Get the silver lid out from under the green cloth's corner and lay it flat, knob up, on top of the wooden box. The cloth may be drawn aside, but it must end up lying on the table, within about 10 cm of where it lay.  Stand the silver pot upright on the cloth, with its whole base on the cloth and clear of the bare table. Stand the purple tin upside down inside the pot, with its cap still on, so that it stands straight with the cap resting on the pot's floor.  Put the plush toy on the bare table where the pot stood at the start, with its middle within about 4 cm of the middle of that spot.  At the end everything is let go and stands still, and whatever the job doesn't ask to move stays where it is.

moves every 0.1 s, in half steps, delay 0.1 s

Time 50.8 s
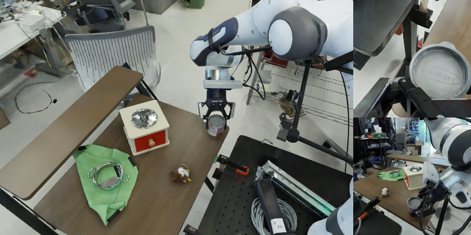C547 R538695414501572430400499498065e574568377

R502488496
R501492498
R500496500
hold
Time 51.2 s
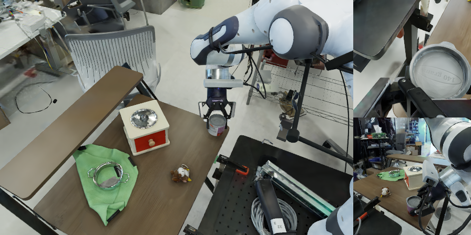C547 R538693413501571429400499498065e574567376

hold
hold
R489482491507506499490
R478462480516512498490
R452448454536522498490
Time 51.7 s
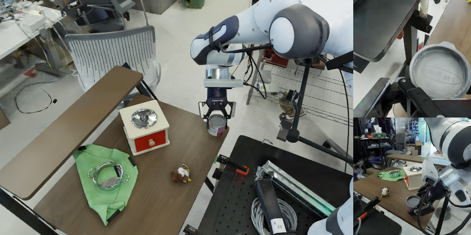C547 R537692413500571430400500500065e574565375

R457450452534520497490
R444440422548528494490
R435444403561536489490
R425450386573546485490
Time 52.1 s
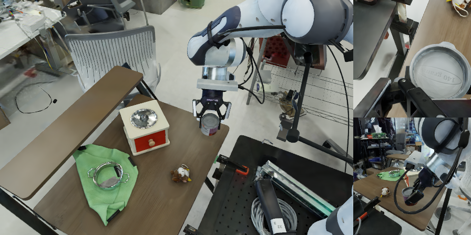C547 R527686407492585448401500515065e572547362

R423454374578550479490
R431458375576548475490
R456466408557534483490
R465474433549528482490
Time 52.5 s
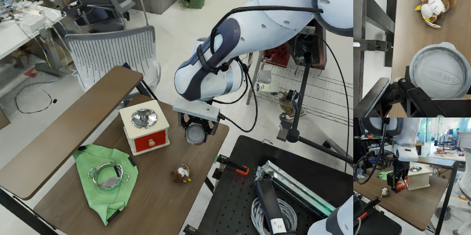C547 R514682388495598483408503539065e568531342

R474482463541524485490
R466488473543526481490
R458490471539522484490
R443494456542524479490
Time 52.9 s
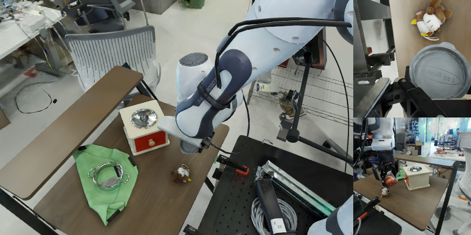C547 R511680381505600502415503553065e565527329

R442496462537520483490
R432500450544528473490
R445504470536520476490
R424512459543526464490
